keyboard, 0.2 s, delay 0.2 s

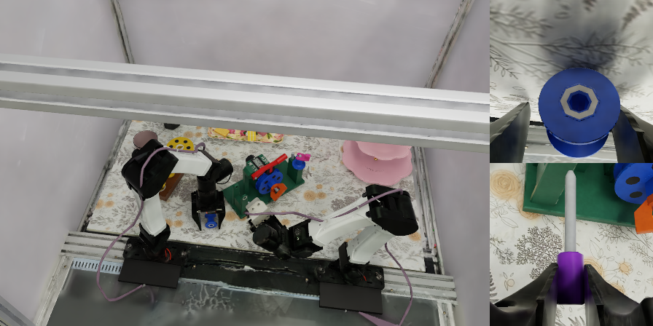R 51 1155 689, -39 36 85, 78 -36 51, 18. L -120 1247 726, 0 98 -18, 99 2 12, 56. Camera 1262, 0 78 62, 100 0 0

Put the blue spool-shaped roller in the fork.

R> x18
